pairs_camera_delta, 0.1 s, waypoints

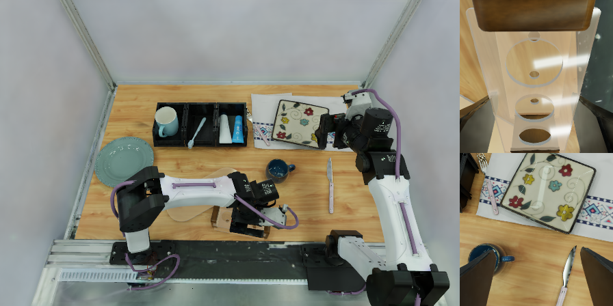R 303 -69 824, -18 -51 84, 98 -16 11, 84. L 40 218 904, 21 55 81, -21 83 -51, 75. Camera 952, -1 -50 -86

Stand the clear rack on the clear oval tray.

R: position x=+0 y=+0 z=+0 | L: position x=-1 y=-4 z=-8 rotation rx=+0.1 ry=+0.3 rz=-0.2 grip=-41
